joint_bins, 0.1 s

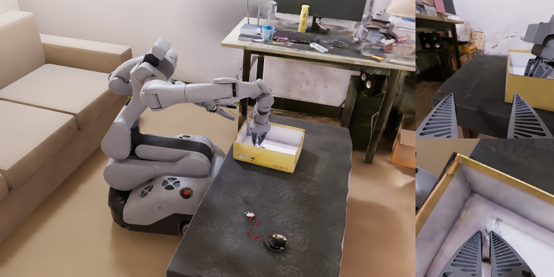R joints 54 -11 -117 -85 60 -39 44, 471 92 27, -5 24 -97, 97 23 0, 17. L joints 127 -18 -7 -164 5 17 -19, 330 264 100, 93 1 -38, 1 -100 0, 119. Base. Camera 445 -1633 1221, -11 82 -56, 99 14 0

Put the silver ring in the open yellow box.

128 128 128 128 128 128 128 0 128 128 128 128 128 128 128 253 128 128 128
